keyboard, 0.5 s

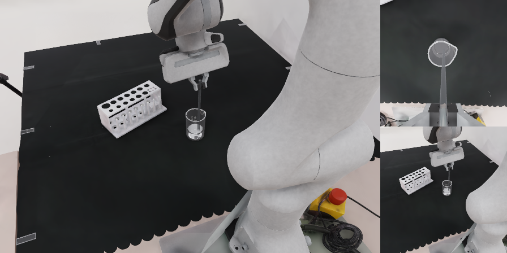R 39 511 687, 21 91 -35, 90 -4 44, 7. Camera 742, 1 71 71, 100 -2 0

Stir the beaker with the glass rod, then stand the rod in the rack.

> a4 w5 i2 j1 x7
